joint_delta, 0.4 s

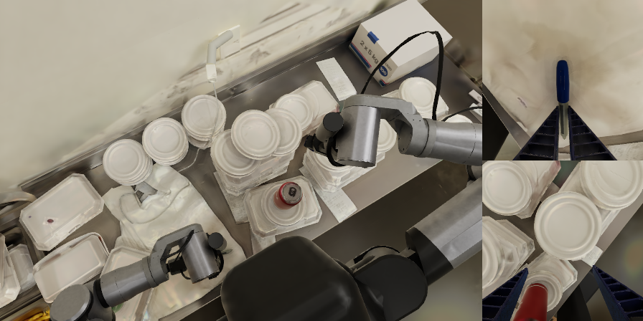R joints -102 -107 76 -132 -101 89 13, 278 -345 263, 17 -23 -96, -78 -62 1, 91. L joints -65 44 -74 -124 63 85 -83, 226 62 25, 0 0 -100, 98 -22 0, 13. Camera 140 10 1059, 29 -16 -94, -49 -87 0

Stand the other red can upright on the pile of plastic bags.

R538446534585527460360501 L490505512487519511494491
